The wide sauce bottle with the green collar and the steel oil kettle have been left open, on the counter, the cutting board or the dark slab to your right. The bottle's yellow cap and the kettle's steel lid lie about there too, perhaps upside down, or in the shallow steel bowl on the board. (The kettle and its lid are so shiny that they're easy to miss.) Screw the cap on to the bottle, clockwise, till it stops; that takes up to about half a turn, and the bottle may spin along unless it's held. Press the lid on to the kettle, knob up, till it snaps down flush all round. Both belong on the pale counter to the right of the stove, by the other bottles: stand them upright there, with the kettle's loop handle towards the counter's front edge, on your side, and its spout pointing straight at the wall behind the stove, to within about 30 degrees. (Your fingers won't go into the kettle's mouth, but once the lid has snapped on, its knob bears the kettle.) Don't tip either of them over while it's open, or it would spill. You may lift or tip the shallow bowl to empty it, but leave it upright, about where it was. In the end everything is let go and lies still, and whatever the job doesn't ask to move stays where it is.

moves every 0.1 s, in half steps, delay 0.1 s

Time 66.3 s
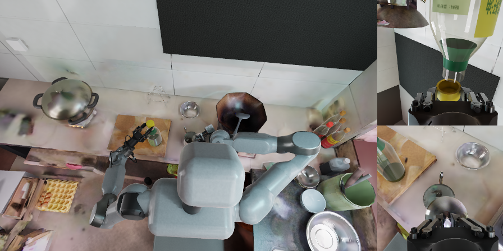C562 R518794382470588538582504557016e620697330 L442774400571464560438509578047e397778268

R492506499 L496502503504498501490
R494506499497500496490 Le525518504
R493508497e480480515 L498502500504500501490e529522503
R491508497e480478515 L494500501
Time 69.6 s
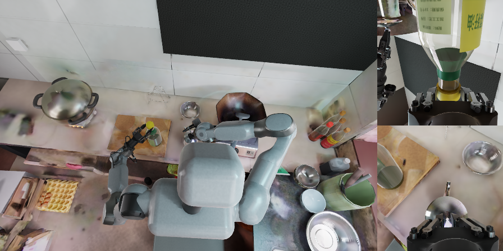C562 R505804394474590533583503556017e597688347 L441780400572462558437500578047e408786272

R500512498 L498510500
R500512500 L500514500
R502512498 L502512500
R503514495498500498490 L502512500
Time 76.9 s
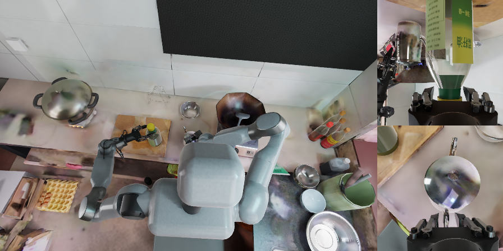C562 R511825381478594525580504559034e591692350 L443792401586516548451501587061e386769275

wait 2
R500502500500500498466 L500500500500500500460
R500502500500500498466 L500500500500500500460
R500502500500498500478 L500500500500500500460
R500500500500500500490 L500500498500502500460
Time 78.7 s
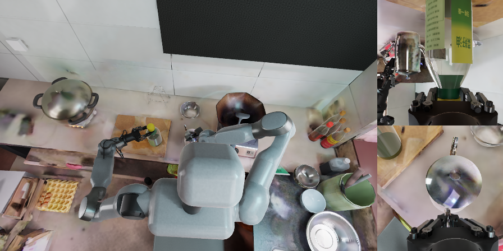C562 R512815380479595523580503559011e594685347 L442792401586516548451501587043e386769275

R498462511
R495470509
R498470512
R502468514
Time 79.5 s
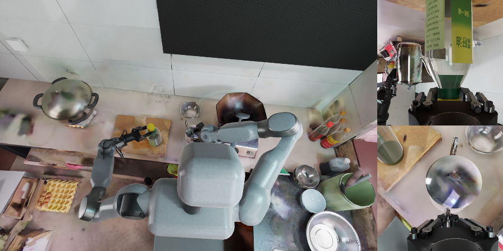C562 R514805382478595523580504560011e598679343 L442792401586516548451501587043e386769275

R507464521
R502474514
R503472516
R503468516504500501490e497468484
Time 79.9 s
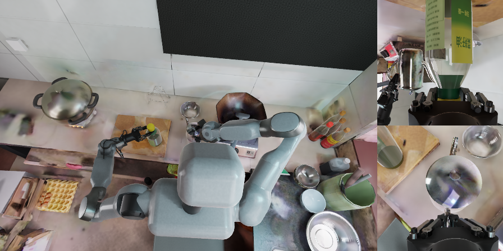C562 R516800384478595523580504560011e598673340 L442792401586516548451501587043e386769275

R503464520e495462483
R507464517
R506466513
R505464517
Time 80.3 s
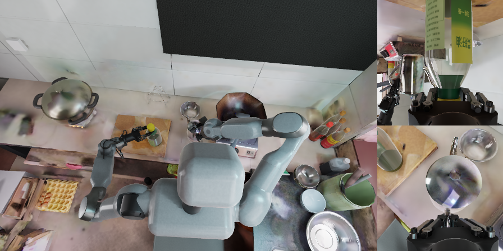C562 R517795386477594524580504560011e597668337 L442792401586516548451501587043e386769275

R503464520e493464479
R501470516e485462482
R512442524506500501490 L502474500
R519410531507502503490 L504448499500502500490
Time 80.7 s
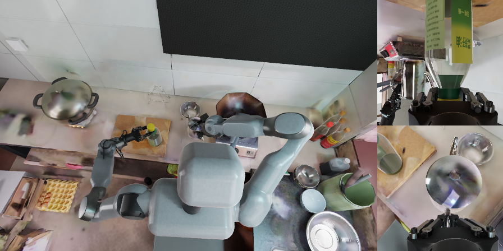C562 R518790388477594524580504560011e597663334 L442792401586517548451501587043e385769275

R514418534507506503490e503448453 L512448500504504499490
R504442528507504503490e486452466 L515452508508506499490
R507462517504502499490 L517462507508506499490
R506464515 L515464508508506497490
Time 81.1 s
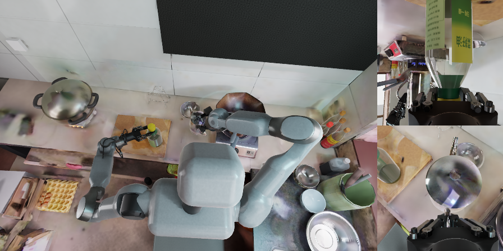C562 R521778391476594526581504558011e598655327 L444789399587519545454503589043e384767275

R505462515504502501490 L517464507506504497490
R504462514505504503490e481462471 L516464510506504497490
R504462514504504501490e475456470 L517464507508506497490
R506470513 L513464508508504497490
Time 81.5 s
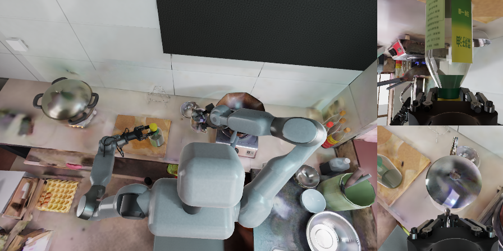C562 R523772393476593527583504556011e596650322 L448788399589519541458503591043e384767277

R504472512504502499490 L511470508506504497490
R506470511504504501490 L515472508506504497490e494494515
R508464515504504501490e481466471 L517474507508506499490
R508462513504504501490e477462467 L517474507508506499490
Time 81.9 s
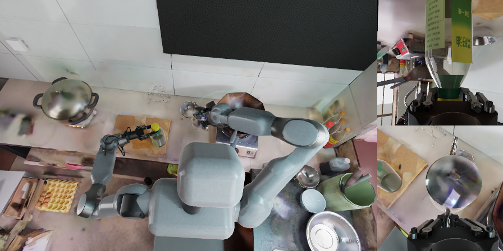C562 R524768393476593528584505555011e594646319 L451788398590519538461503592043e384767279

R511462517506504499490 L518472509506506497490
R508462515506504501490 L517474507506506497490
R508464513504504501490e485474472 L517474507506506497490
R504472512e478474475 L511474508506502497490
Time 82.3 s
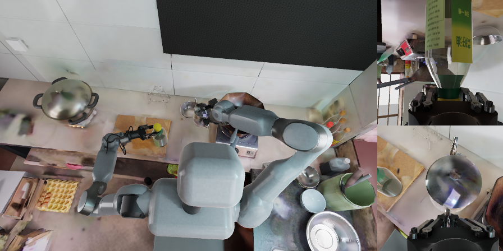C562 R526762395477592530585504552011e592641314 L454788398592519534465503594043e384767281

R510474515504504499490 L514474510506502497490
R514472514504508501490 L517474507506506497490e493492517
R518468513504508501490 L521472507507508495490e493490521
R518468513504506501490e485478470 L517474507508506497490
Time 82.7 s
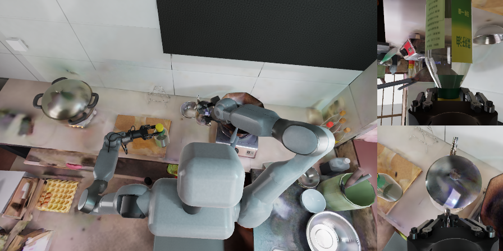C562 R529758396478592532587504549011e590638310 L458788398593519531468502595043e384767283

R519468515506508501490e479474469 L517474507506504497490
R521468517506508499490 L517474507506506497490
R519468515504506501490 L520472509506506497490
R510478513 L512474510506502497490
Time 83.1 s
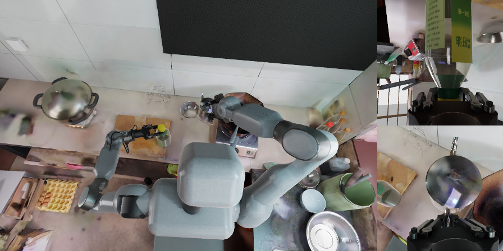C562 R532754397479592534589503545011e588635306 L461788397594519527472502596043e384767286

R514482512504504501490e485486482 L513474508505504495490
R520486511504506501490e483484480 L517474507505506495490e493490519
R529486516504508499490 L520474509506506497490e491488522
R529488514504508499490 L516474510506504497490
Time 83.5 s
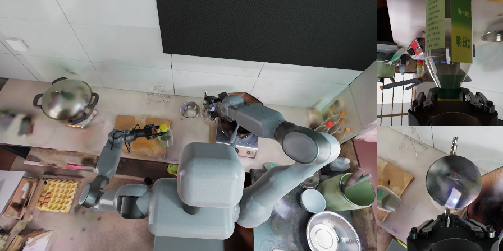C562 R536752399480591536591504541011e587634303 L464788397595519524475503597043e384767288

R529486514504506499490 L516474510506504497490
R527484514504506501490 L519476507506506497490
R527484514502508502490e492492485 L519474507506506497490
R518486513502506502490e484488488 L514474510505504495490e495490517
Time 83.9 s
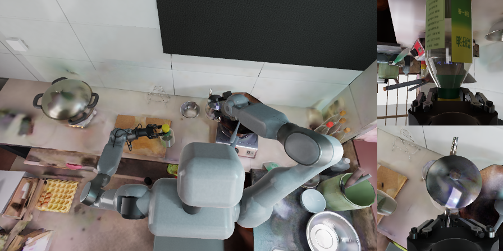C562 R541751400482591537593504537011e588633302 L467789397596519520479502598043e385766291

R521488515 L513474508505504495490e493486517
R523490515504504499490 L514476510506504497490
R529490514504506501490 L516474510506504497490
R529490514504506501490 L520472509506504497490
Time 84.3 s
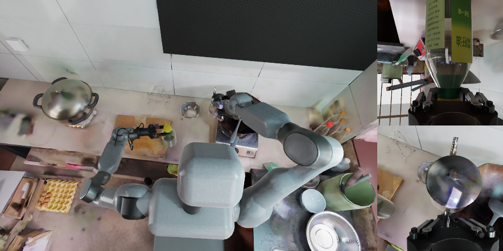C562 R546751401483591538594503534011e587632300 L470789396597519517482503598043e384766294

R529490514504506501490e496494488 L519474507505506495490
R529490516504506501490e490492489 L519474507505506495490
R531488515504506499490 L520474509505504495490e496488523
R520490513 L514474510506504497490e491482520
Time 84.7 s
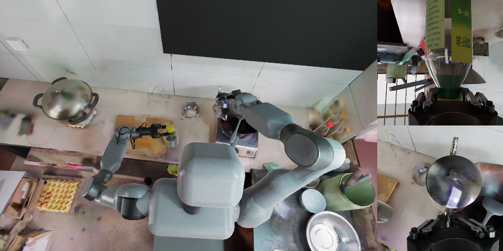C562 R553751403484590540596504529011e588632299 L474789396597518513487503599043e386766297

R518490513504504499490 L511474508506504497490
R524490512504504499490 L514474510506504497490
R530490513506504501490 L520474509505506495490
R529490516506504501490 L522474509505506495490
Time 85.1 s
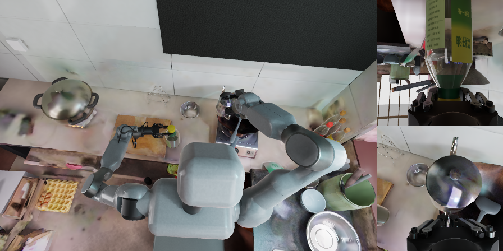C562 R558750404486590542596503527011e588632298 L477789396598519509491503600043e385765300

R528492512504506501490e493494493 L520476509505504495490e498488523
R528492512504504501490e489492494 L517474507505506495490e496484523
R532490513504504499490 L515474508504506497490
R522490513 L512474510506502497490
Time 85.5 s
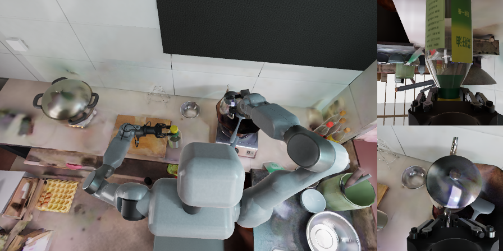C562 R562751405486589543597504524011e589632297 L480790395598519505494503600043e386764303

R520490513504504499490 L514476510505502495490
R524490510 L516480510505504495490
R528490512504504501490 L520480509505506495490e504492524
R529490514504504501490 L518480509507504495490e500488522
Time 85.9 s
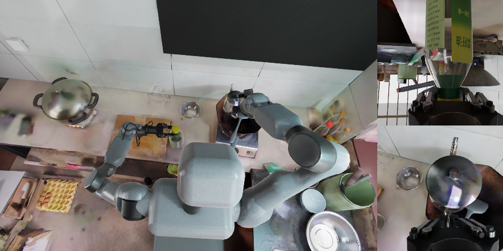C562 R567750406487589544597503522011e590632297 L482791395598518502497502600043e387765305

R530490513506504501490e505500493 L514480510507504495490
R530490513506504501490 L512482510505504495490
R530490511504504499490 L516480512505504493490
R518490509 L514478510505502493490
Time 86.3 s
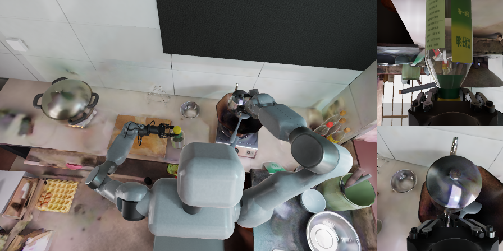C562 R573750407488588546598503519011e591633296 L485792395598518499501501600043e388764308

R520490511504502501490 L508484511505500495490e494486513
R526492510504502501490 L504488512506500497490e492484513
R532490511506504501490 L500492512
R528488512506504501490 L500490512505498495490
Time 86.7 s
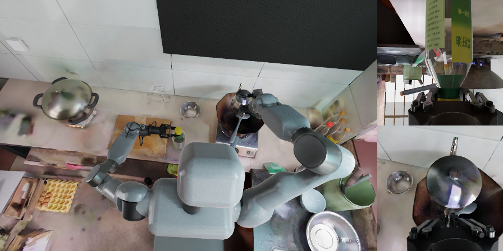C562 R578750408489588547598503518011e593634295 L486794394598517498502501600043e389763310

R528490512506504501490 L504490512505498495490
R530490511506502501490e531514489 L506492509503500495490
R530490511504502501490e533516489 L504494510503500495490e500492514
R520490509 L504488512505500495490e496486513
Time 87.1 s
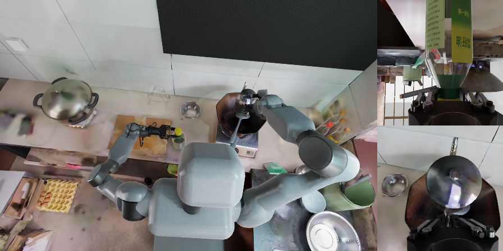C562 R585750409490587549599503515011e597635294 L486798394599517497502501600043e389764311

R520488511504502501490 L502480514505498495490
R526490510506502499490 L500478514503498495490
R530490509506504499490 L500478512503498495490
R530490509506504501490 L502480512503498495490
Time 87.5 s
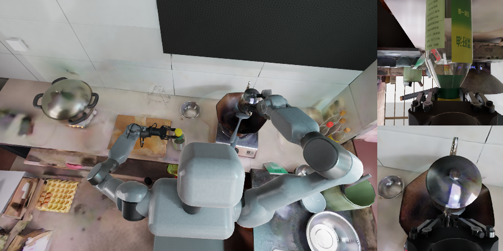C562 R589750409491586550599503514011e601637292 L486799394599517498502501600043e389763312

R530488511506502501490e528514485 L502482512505500495490
R530488511506502501490e528516485 L502484510e494486511
R528488510506502501490 L502486512e492482511
R520488509 L498486511
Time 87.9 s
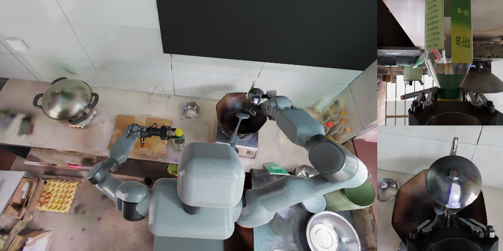C562 R595750410491585552599503512011e604639291 L487799394599516497503500600043e389762312

R522488509504502501490 L498488511502498500490
R526490510 L497492509
R532490509506504499490 L497494509
R532490507506504499490e526518486 L497496507502498502490
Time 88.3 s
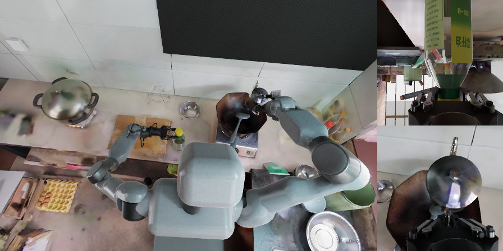C562 R599750410491584553599503511011e607641289 L487799394599516497503500600043e388761313

R530490507e530520483 L495498507
R526490510507502503490 L495500505
R526486512506502501490 L495502505500498502490e491486508
R521488507 L495502505e491484508
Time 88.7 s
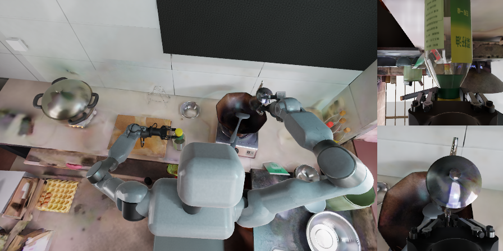C562 R606750411493583555600503509011e611644287 L487799394599516498502500600043e388761313

R521490507504500501490 L494502503
R526490508506502501490e522518486 L494502503
R532492507506502499490 L494502503
R530490507 L494502503
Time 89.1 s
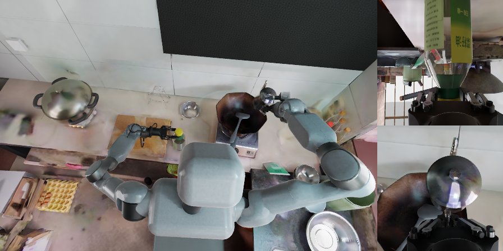C562 R611750411493582556600502508011e614646286 L487799394599516498502500600043e387759314

R530490507504502501490 L494502503
R532490507504504501490 L494502503
R532490507e522520486 L494502503
R522490509e520520487 L494502503e495488509
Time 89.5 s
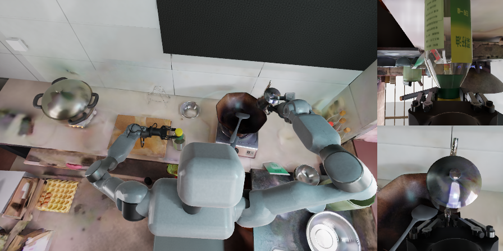C562 R617751411494582556600503507011e617648284 L487799394599516498502500600043e387759314

R520488509506502501490 L494502503e495488509
R522490509506500499490 L496502503
R530492507 L494502503
R530492507504502501490 L494502503
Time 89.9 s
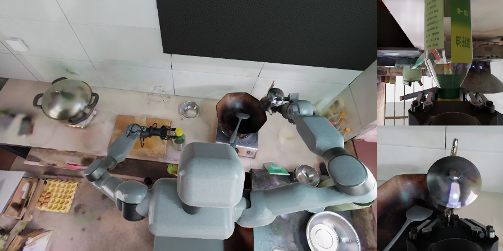C562 R622751411494581558600503507011e620651283 L487799394599516498502500600043e387758314

R532492507 L494502503
R532492507 L494502503
R532492507 L494502503
R523492506504502499490e513516492 L494502503
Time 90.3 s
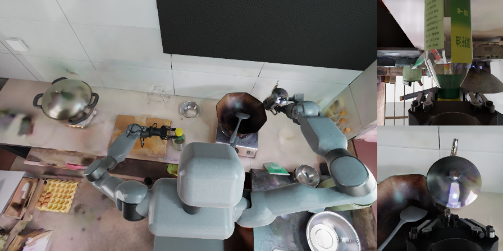C562 R627751411494581558600503506011e621653282 L487799394599516498502500600043e387758314

R523496504e515516494 L494502503
R521498505502502500490 L494502503
R527500506 L494502503
R529504503500502500490 L494502503
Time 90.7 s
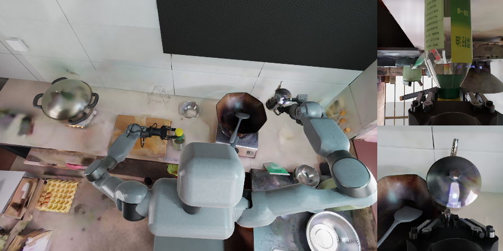C562 R632752411495581559600503504011e623655282 L487799394599516498502500600043e386758314

R529506503 L494502503e495488509
R529504503 L494502503e495488509
R529504503500502500490 L496502503
R521500505 L494502503
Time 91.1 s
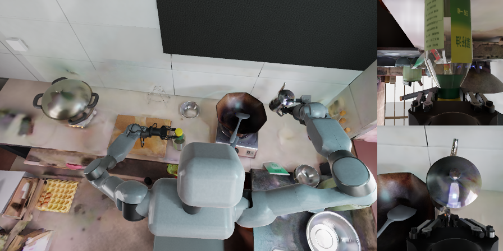C562 R638755411495582558600503503011e625657283 L487799394599516498502500600043e386757315

R519504503e510514500 L494502503
R519508503498500498490e512518502 L494502503
R521512503 L494502503
R519508507500502500490 L494502503
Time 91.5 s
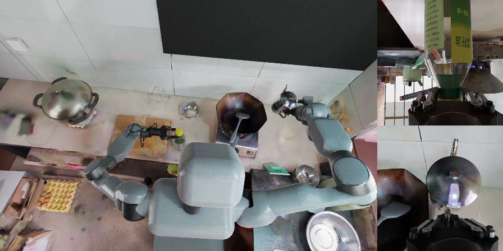C562 R641758410496583556600503503011e626659284 L487799394599516498502500600043e386757315

R521512505 L494502503
R521512503500500500490 L494502503
R521512503500500500490 L494502503
R517506503 L494502503
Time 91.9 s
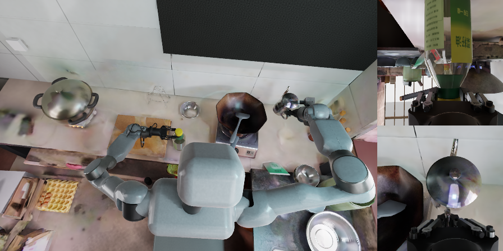C562 R645761410497584554600503502011e627661285 L487799394599516498502500600043e386757315

R515508504500502500490 L494502503
R515512504498502500490 L494502503
R514518502 L494502503
R512518502498500500490 L494502503
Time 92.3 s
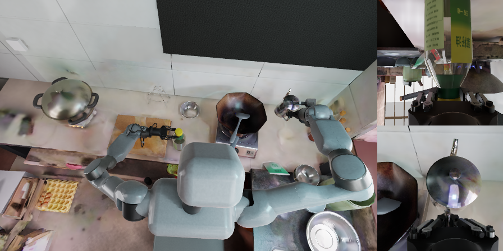C562 R648765409497585553600503500011e628662287 L487799394599516498502500600043e386757315

R514518502 L494502503
R516516501498500498490 L494502503
R514516502 L494502503
R509508505e507512503 L494502503
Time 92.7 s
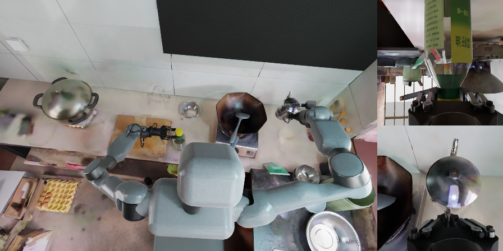C562 R651770407497586550600503500011e628664289 L487799394599516498502500600043e386757315

R507510503500500500490 L494502503
R507514503498500500490 L494502503
R508520501 L494502503
R508520499498500500490 L494502503
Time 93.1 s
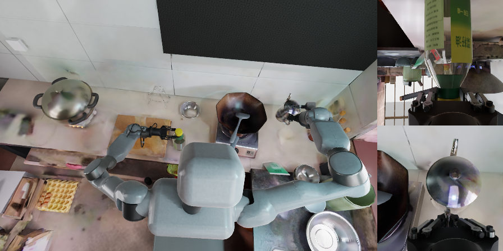C562 R653774407498587548600503500011e629666290 L487799394599516498502500600043e386757315

R508520499 L494502503
R508518501498500500490 L494502503
R508520501 L494502503
R507510503500500498490 L494502503
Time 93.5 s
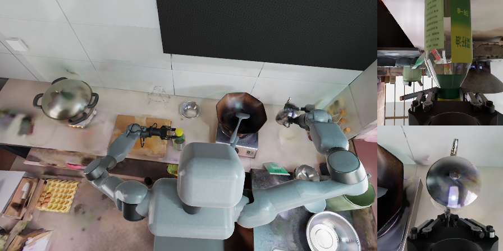C562 R655781405497589546600503499011e630668292 L487799394599516498502500600043e386757315

R504512501500500500490 L494502503e497490509
R502516502498500500490e507516503 L494502503e497490509
R502520502 L496502503
R502522502500500500490 L495502505
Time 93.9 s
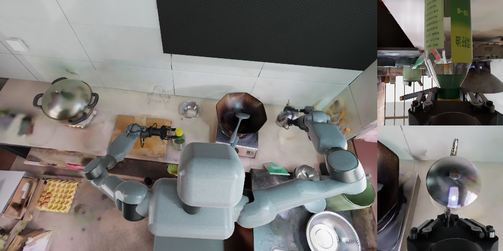C562 R656785403498590544600503499011e630670293 L487799394599516498502500600043e386756316

R504522499498500500490 L494502503
R504520499 L494502503
R504520501498500500490 L494502503
R503512504 L496502503
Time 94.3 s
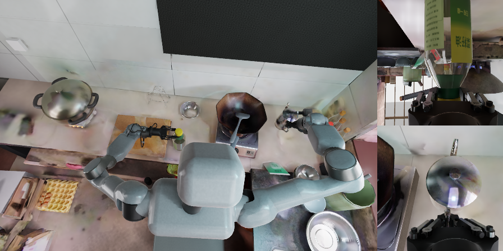C562 R656790402497591542600504498011e631673295 L487799394599516498502500600043e385756316

R502512502 L496502503
R500516502500500500490 L494502503
R500522498 L494502503
R500522498498498500490 L496502503
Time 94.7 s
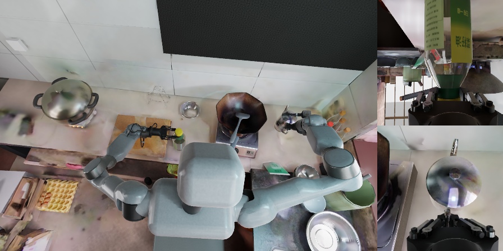C562 R657795400497592540600504498011e632674297 L487799394599516498502500600043e385756316

R500522500 L496502503
R502522500500500498490 L494502503
R502522500498500498490 L496502503
R498514502 L496502503
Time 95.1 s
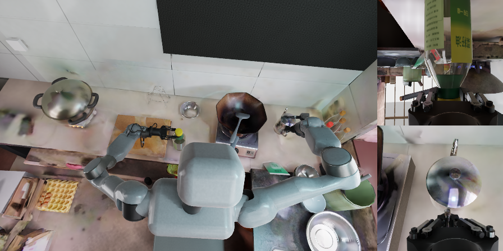C562 R657801399498592538600503498011e632676298 L487799394599516498502500600043e385756316

R500512502 L496502503
R501514504500500500490 L496502503
R500522498 L494502503
R500522498 L496502503
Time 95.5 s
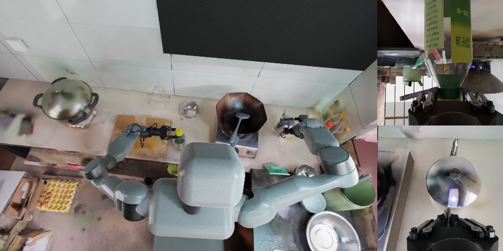C562 R657805397497593536600503498011e632678300 L487799394599516498502500600042e385756316

R500522498500500500490 L496502503
R500524498498500500490 L496502503
R502522500 L496502503
R501512504 L496502503
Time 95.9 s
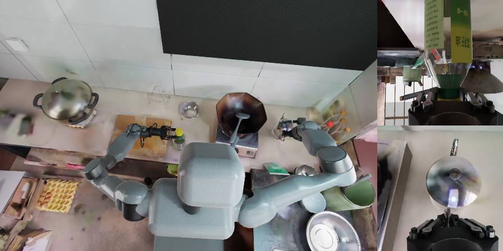C562 R658811395498594534600503498011e632680302 L487799394599516498502500600042e385756316

R499512506500500500490 L496502503
R499516508 L496502503
R501518508 L496502503
R501516506 L496502503
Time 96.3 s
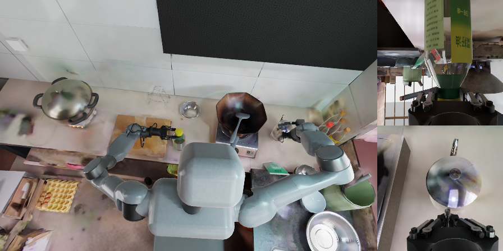C562 R658816394497594533600504497011e632682304 L487799394599516498502500600042e385756316

R499512508 L496502503
R499510508 L496502503
R499510508 L496502503
R499508508 L496502503
